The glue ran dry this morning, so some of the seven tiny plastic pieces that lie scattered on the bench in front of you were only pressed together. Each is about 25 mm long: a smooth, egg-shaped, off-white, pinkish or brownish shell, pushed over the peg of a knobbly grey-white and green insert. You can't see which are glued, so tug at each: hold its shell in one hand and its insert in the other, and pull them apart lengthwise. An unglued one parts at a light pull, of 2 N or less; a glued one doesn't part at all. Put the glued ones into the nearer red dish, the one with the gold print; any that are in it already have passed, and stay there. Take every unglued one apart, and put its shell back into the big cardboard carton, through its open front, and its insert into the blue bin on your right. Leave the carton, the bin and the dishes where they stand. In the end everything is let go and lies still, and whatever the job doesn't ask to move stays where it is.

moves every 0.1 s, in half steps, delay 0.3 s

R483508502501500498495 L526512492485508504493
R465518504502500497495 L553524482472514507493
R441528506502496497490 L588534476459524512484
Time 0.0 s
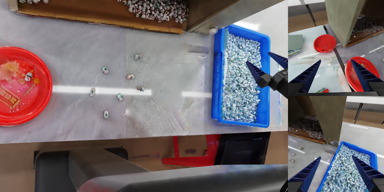C565 R660631298470558576593499537104e677547193 L452634296531559574593498462103e450601186

R431532509504496495492 L608544469446530512488
R417536511504498495487 L620542467442534514481
R408542509502498494490 L622544464438536516486
R402542504503496492485 L626540464455530517480
R402540501505494494490 L624536468472520517486
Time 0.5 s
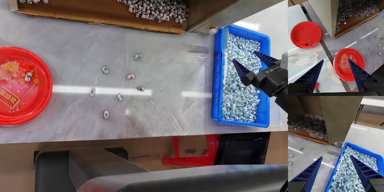C565 R646638300473557578593494537089e678552198 L475644288536586535584486448080e442595201

R399536492504494495486 L632530464494512515480
R400534487504498495490 L633524469512506514486
R399530475489490494485 L632520464514506511481e551538558
R401528466474482491489 L627516463514506511487e563534572
R407516463468478486485 L600512470512506511487
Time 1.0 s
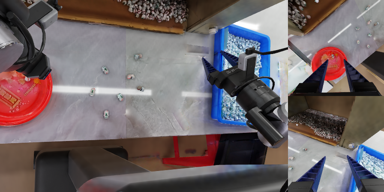C565 R622649299475556579591485539067e679566210 L507654280525596514580488441048e447597229

R406512455465476486490 L580508473507506508492
R414506448465474486486 L538504489505504504500e526496539
R417504441464474485490 L514500495e494472528
R429500447470478487487 L496500502
R436498455473480490492
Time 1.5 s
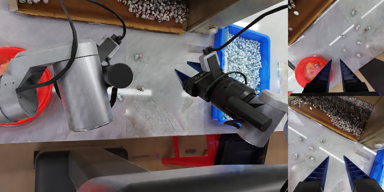C565 R599656286471580552580491559045e674577227 L530657273519596521578499438028e460605241

R451502461477484490491 Le491476518
R462502474483488492495 Le490470523
R481502486491494496500
R496500499
hold
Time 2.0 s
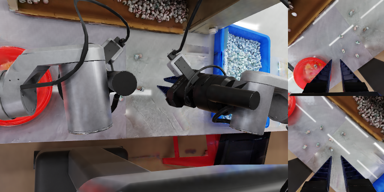C565 R584656274473593525569501572029e664585243 L530657273518596522578500437028e458600245

hold
hold
hold
hold
hold
